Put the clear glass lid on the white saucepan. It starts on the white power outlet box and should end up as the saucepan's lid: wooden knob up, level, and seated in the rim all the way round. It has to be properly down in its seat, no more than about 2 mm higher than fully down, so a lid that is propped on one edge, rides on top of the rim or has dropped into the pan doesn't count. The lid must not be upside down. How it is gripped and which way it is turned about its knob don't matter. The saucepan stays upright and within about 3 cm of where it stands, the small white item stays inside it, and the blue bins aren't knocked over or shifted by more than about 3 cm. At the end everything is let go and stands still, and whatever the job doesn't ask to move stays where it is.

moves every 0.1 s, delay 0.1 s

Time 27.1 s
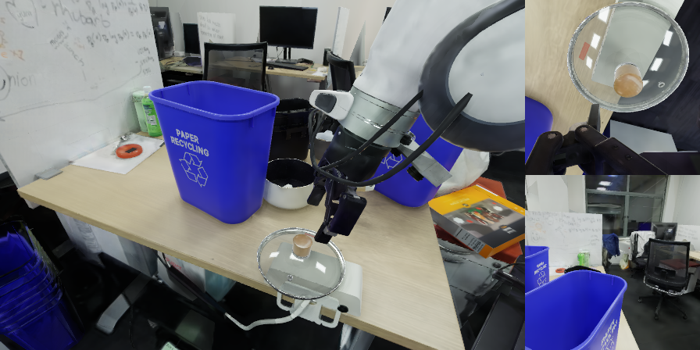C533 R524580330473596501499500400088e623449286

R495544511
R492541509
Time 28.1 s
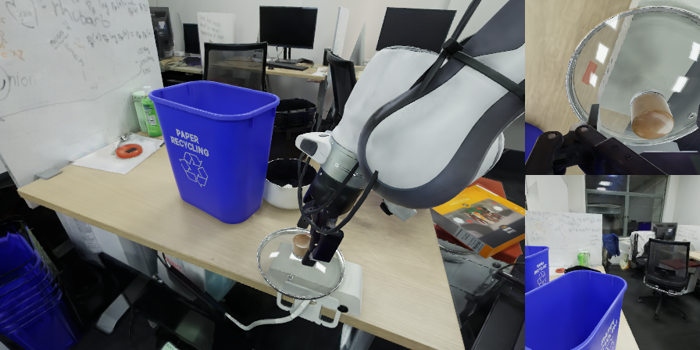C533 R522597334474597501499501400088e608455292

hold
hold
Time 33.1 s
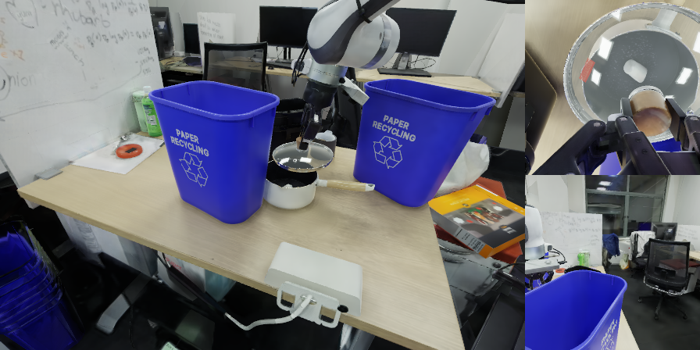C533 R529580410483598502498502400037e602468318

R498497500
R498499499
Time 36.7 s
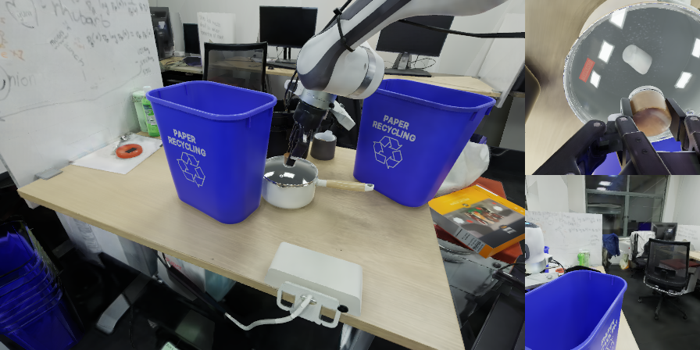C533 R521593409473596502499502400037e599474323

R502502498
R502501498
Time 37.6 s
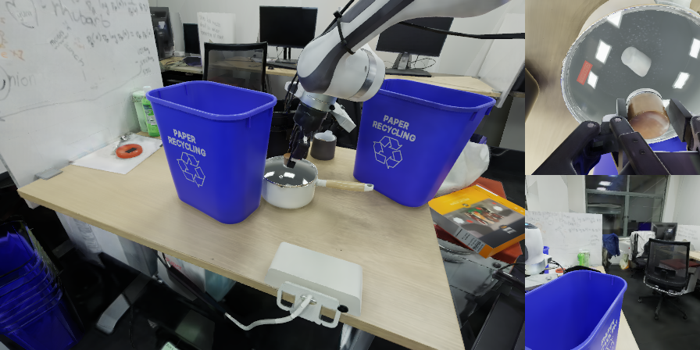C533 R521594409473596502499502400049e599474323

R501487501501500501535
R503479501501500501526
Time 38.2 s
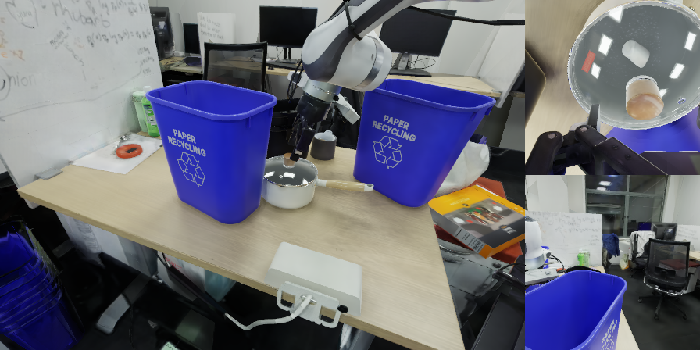C533 R522585409471596503499503400088e602470320

R520452497
R520458497499500497500
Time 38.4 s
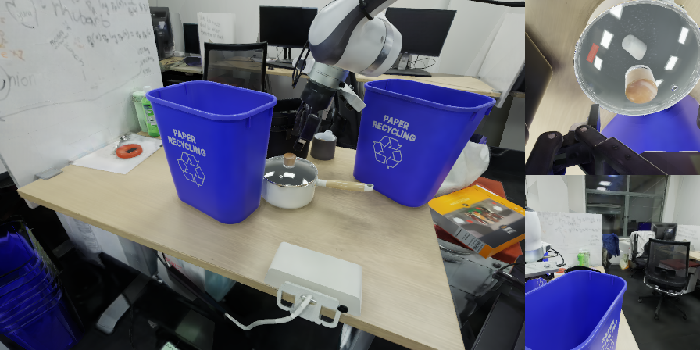C533 R524578409470595503499503400088e605467318

R516474498499500496500
R513487499499501496500
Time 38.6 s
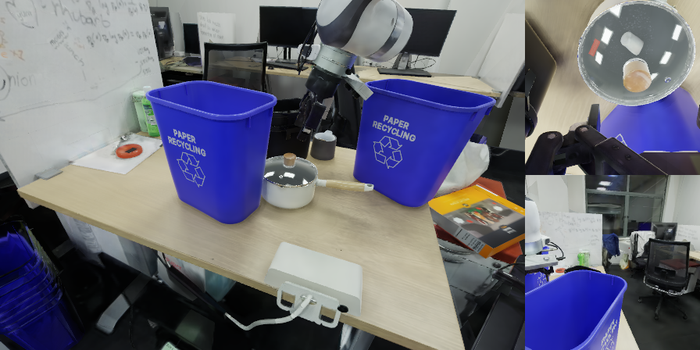C533 R525571409469595503500503400088e607464316

R510497500499501496500
R508501501499501496500
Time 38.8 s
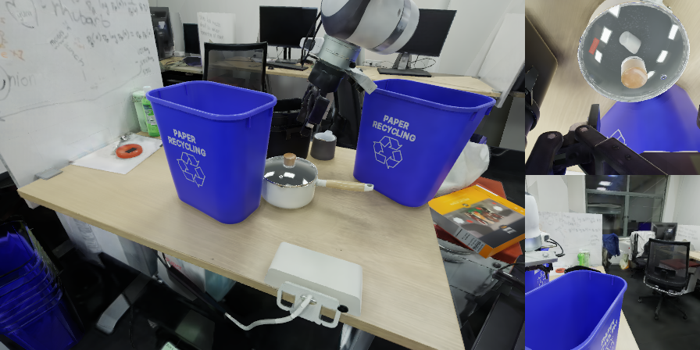C533 R526569408469595503500503400088e609463315

R507501502499501496500
R506500503500501496500
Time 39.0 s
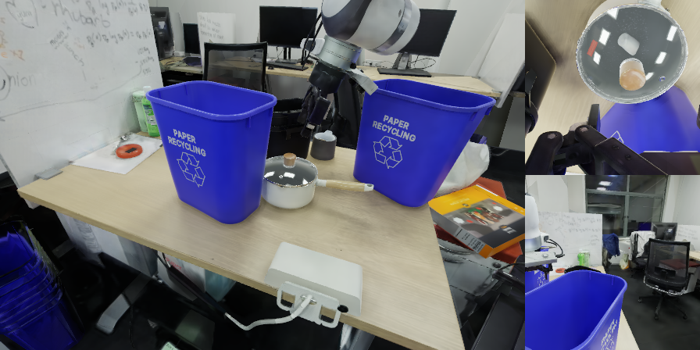C533 R527569408470595503500503400088e609462315

R505499504500502497500
R502498503
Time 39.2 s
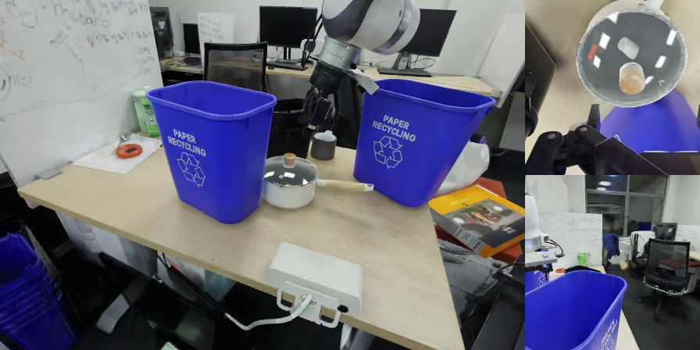C533 R528570408472596503500503400088e609462315

R500497503
R499497502
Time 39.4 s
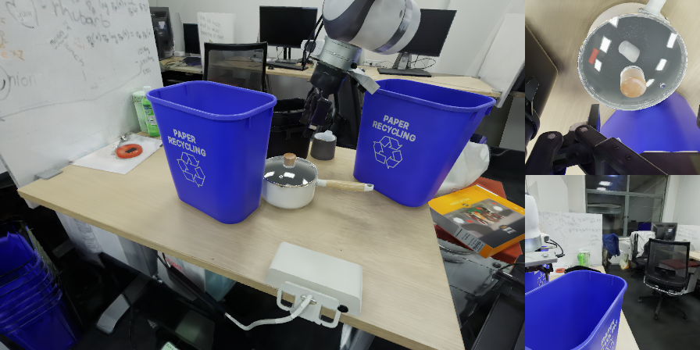C533 R529570408473596503499503400088e609462315

R498498502
R498499501
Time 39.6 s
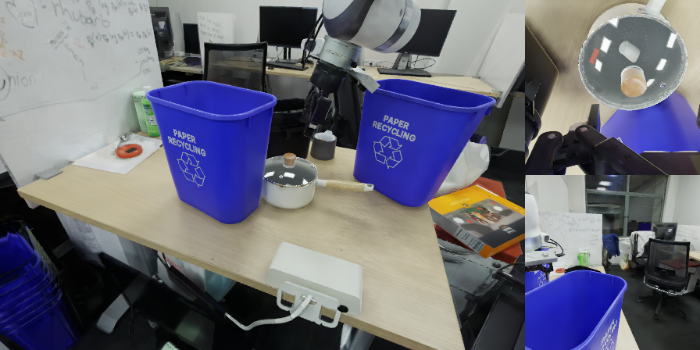C533 R529569408473596503499503400088e609462315

hold
hold
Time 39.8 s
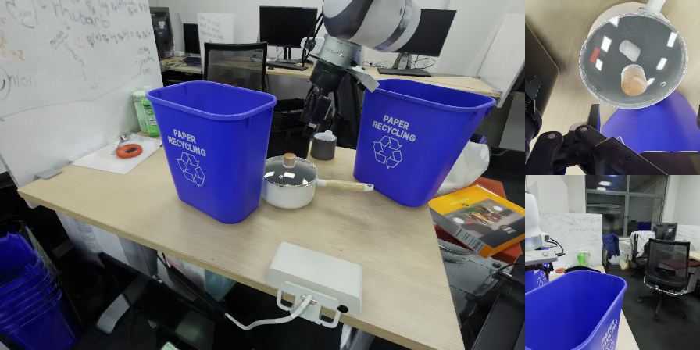C533 R528569408473596503499503400088e609462315

hold
hold
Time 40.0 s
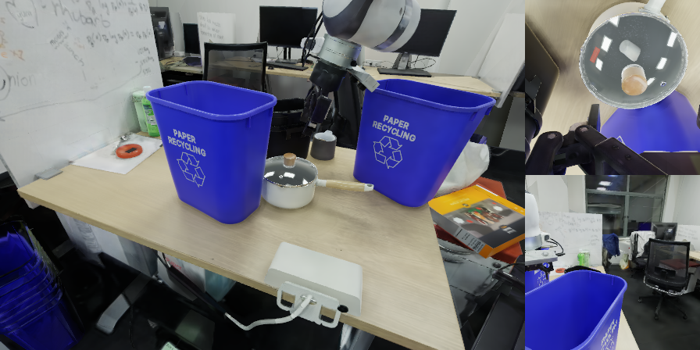C533 R528569408473596503499503400088e609462315

hold
hold
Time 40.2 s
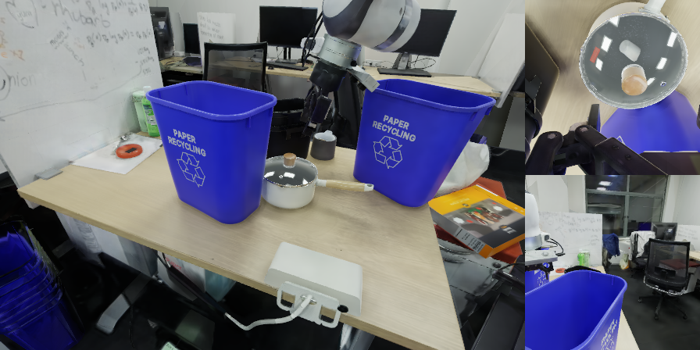C533 R528569408473596503499503400088e609462315

hold
hold
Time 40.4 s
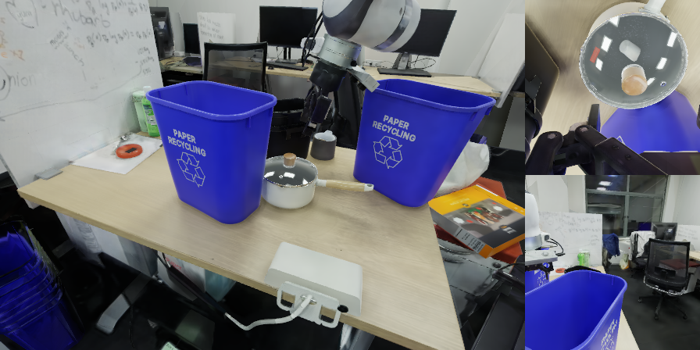C533 R528569408473596503499503400088e609462315

hold
hold
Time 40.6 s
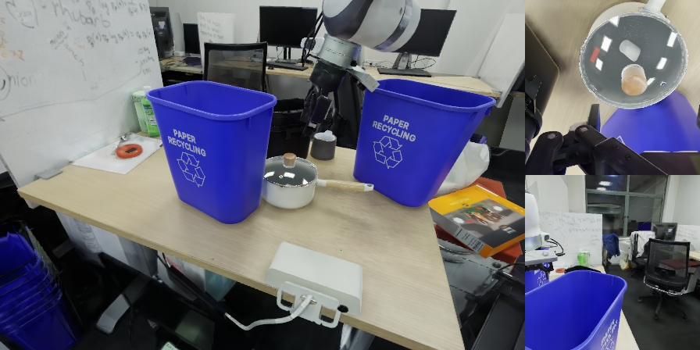C533 R528569408473596503499503400088e609462315

hold
hold
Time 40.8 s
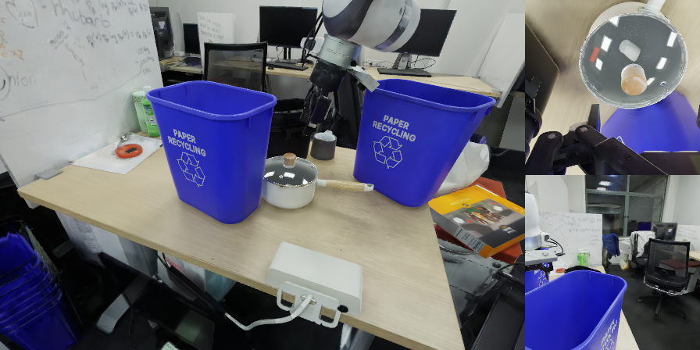C533 R528569408473596503499503400088e609462315

hold
hold
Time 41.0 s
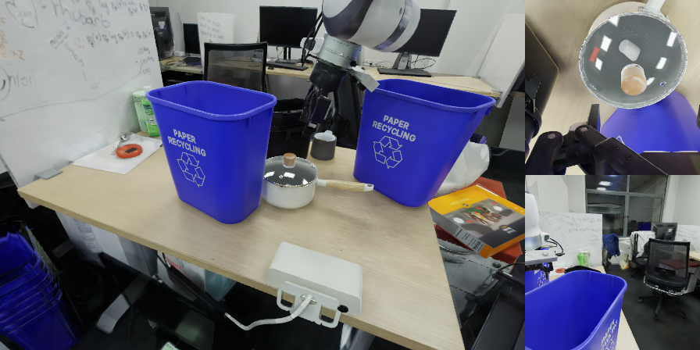C533 R528569408473596503499503400088e609462315

done
